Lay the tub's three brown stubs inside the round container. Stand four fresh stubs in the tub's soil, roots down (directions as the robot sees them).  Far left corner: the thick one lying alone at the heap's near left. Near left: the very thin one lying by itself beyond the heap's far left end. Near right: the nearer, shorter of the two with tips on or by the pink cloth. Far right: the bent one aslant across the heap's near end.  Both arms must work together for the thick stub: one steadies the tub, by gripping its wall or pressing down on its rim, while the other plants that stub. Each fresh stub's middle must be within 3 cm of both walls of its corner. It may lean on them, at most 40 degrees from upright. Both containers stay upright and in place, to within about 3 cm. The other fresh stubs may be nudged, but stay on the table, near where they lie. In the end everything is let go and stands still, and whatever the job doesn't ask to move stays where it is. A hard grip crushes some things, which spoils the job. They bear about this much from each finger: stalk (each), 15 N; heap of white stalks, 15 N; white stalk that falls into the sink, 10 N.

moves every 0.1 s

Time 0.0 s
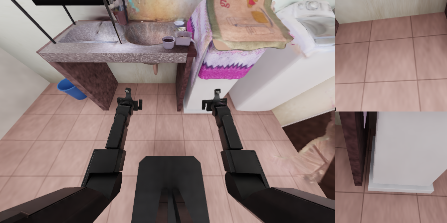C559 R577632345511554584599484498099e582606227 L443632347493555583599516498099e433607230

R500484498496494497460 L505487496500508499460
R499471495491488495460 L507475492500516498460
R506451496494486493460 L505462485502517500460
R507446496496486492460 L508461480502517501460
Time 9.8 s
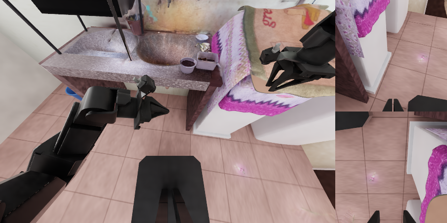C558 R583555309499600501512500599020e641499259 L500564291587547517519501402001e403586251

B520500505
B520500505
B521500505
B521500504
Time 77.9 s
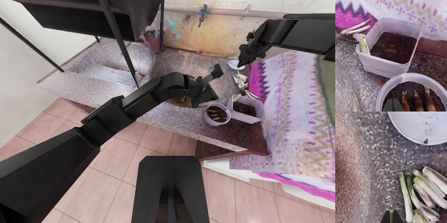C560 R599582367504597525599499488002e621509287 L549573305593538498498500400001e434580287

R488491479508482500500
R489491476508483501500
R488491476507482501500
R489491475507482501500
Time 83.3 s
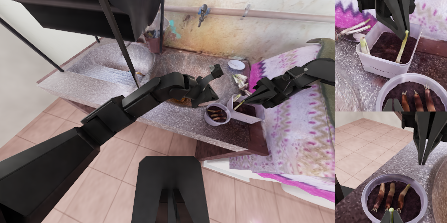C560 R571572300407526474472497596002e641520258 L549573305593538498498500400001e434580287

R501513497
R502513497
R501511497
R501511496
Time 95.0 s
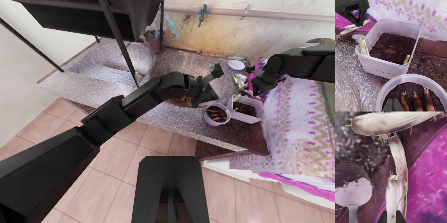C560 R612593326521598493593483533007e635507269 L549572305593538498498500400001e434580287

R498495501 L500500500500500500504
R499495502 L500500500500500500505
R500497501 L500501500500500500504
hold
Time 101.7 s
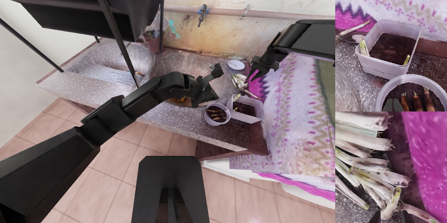C560 R611589348496600494580500440018e624510284 L549572305593538498498500400001e434580287

R504499496 L500500500500500500504
R503499497
hold
hold
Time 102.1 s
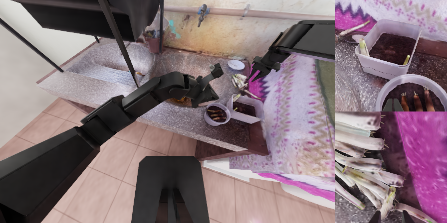C560 R611589348495600494579500439018e625510283 L549572305593538498498500400001e434580287

hold
L500499500500500500504
L500499500500500500504
R501502501
R501505501499502501500
R501508501498503502500
R501510502497504502500
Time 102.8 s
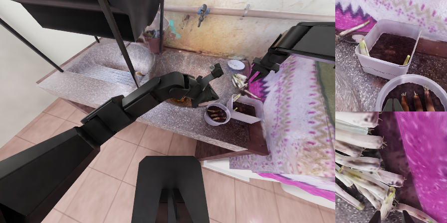C560 R612590347493599492578500438018e625511283 L549572305593538498498500400001e434580287

R503510504498504501500
R500508506499503501500 L500500500500500500504
R496508505
R497508505e497511505
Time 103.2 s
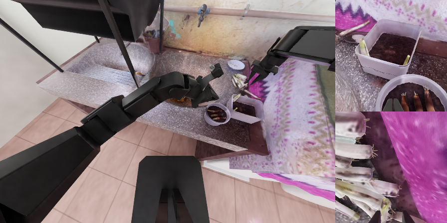C560 R613593347492599491576500435018e624513284 L549572305593538498498500400001e434580287

R497508504e497511504
R497510503
R497509504
R497508504
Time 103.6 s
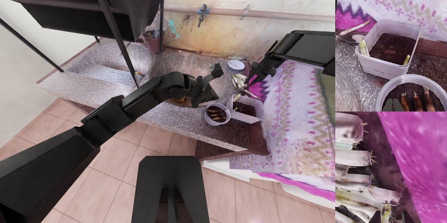C560 R613596347492599491576500435018e624516284 L549572305593538498498500400001e434580287

R497506504
R497504503
R497502504
R497502503
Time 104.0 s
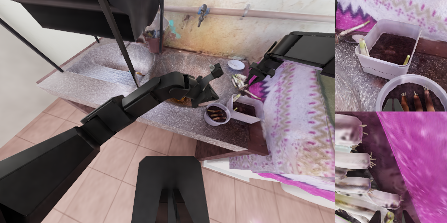C560 R613596347492599491576500435018e624516284 L549572305593538498498500400001e434580287

R497502504 L500499500500500500504
R497502504
R498502502
hold
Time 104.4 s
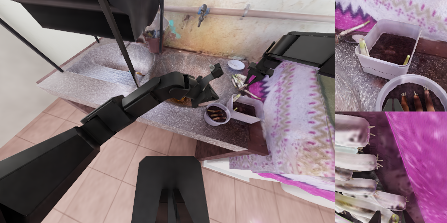C560 R612597348492599490576500435018e623517285 L549572305593538498498500400001e434580287

L500500500500500500504
hold
R500500501500500500491 L500500500500500500504
R500500501500500500491
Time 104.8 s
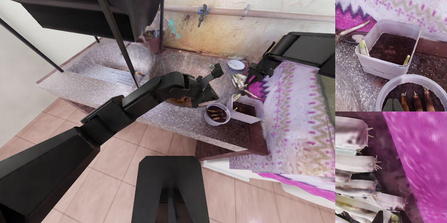C560 R612597348492599490576500435011e623517285 L549572305593538498498500400001e434580287

R499500500500500500495 L500500500500500500504
hold
hold
hold
R499494500 L500500500500500500504
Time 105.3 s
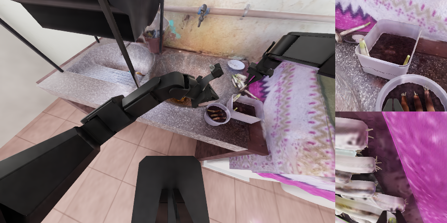C560 R612597348492599490576500435008e623517285 L549572305593538498498500400001e434580287

R499489500 L500500500500500500504
R500480501
R500472502 L500499500500500500504
R501476503 L500499500500500500504
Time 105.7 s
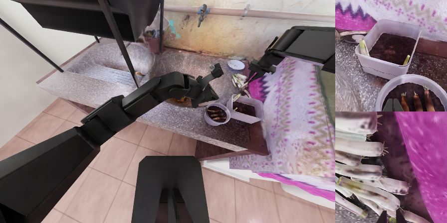C560 R610592348490599490576501435008e623514285 L549572305593538498498500400001e434580287

R503488501
R505496498 L500500500500500500504
R505497497 L500500500500500500504
R505497497
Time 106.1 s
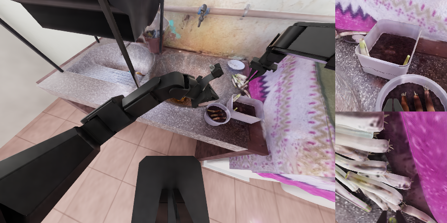C560 R610590348491599490576501435008e623513285 L549572305593538498498500400001e434580287

R504497498 L500500500500500500504
R504496500 L500499500500500500504
R502497501 L500500500500500500504
R501497501 L500500500500500500504
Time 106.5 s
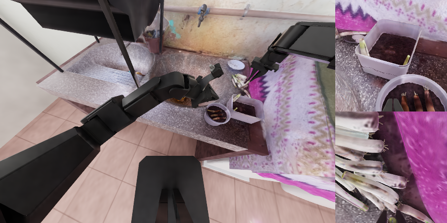C560 R611590348491599490576500435008e624513284 L549572305593538498498500400001e434580287

L500499500500500500504
hold
L500500500500500500504
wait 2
R498492495500492500500 L500499500500500500504
R497483490500484500500 L500500500500500500504
R496479485504484497500
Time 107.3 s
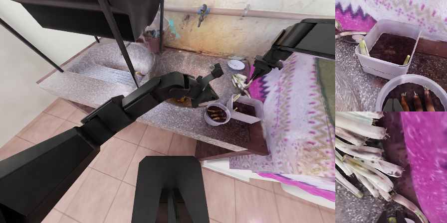C560 R611585346494599491584500446008e626510281 L549572305593538498498500400001e434580287

R494482482508486495500 L500500500500500500504
R489487477510486495500 L500499500500500500504
R488489478512487494500
R487489478513488495500
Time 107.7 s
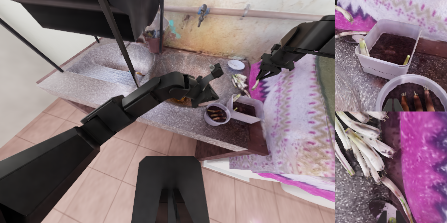C560 R610580339505600507592498460008e634506270 L549572305593538498498500400001e434580287

R486488478514488496500 L500500500500500500505
R487488477514488497500 L500500500500500500504
R487486477514488497500
R487487476515491496500
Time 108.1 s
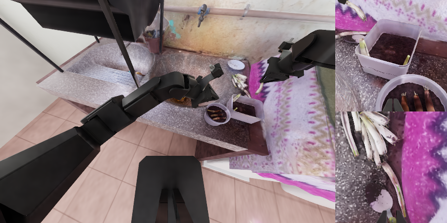C560 R608575331510595530596498473008e640507257 L549572305593538498498500400001e434580287

R486487475516493497500
R486490473516494497500
R488493472517496497500
R487499470515497497500
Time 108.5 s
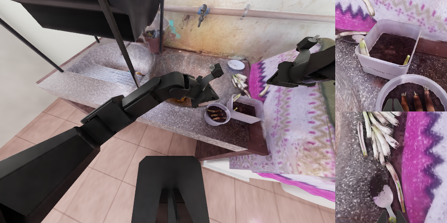C560 R606569323515582556597498477008e644508245 L549572305593538498498500400001e434580287

R488501471514498497500
R488502475515497497500
R490505475514498497500
R493507482506499499500
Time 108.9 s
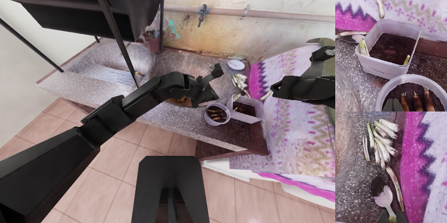C560 R603568315518565573597498478008e646511239 L549572305593538498498500400001e434580287

R493509486506498499500
R498506491513499498500
R499513485505500499500
R500512490502500499500
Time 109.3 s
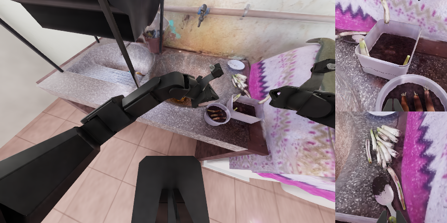C560 R603570312519553582598498478008e647512237 L549572305593538498498500400001e434580287

R499509497504499499500
R501514495501500500500
R502514495501501500500
R504513497502501499500
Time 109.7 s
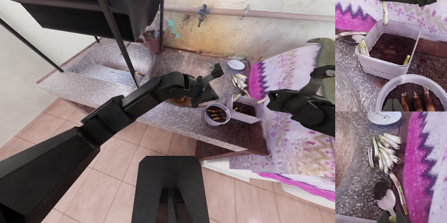C560 R602571311519546587598499479008e647514238 L549572305593538498498500400001e434580287

R503514497501501499500
R505512498
R504511499
R504507501
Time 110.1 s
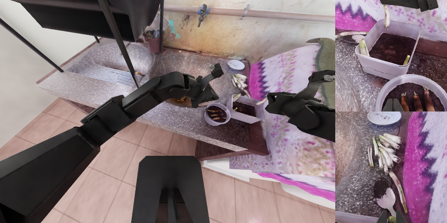C560 R602572310519544588598499479008e647514238 L549572305593538498498500400001e434580287

R504508501 L500500500500500500504
R504507501
R504507501
R502505500
R501503500
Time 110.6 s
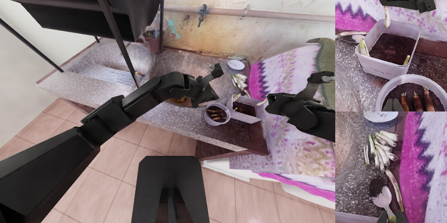C560 R603574310521545587598498478008e647514238 L549572305593538498498500400001e434580287

R499502500
hold
hold
L500499500500500500504
hold
